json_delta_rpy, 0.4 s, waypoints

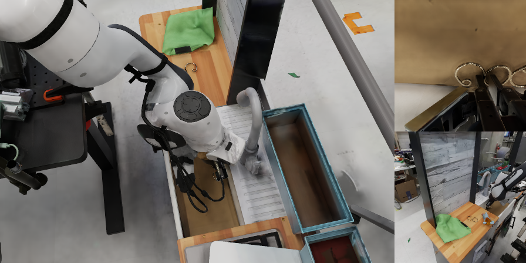R 650 -255 71, 21 -3 -98, -11 99 -5, 14. Camera 543 -573 941, 6 45 -89, 99 -16 -1

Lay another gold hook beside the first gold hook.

{"arm": {"position": {"x": -3.1, "y": 0.6, "z": -6.1}, "grip": 0.00}}
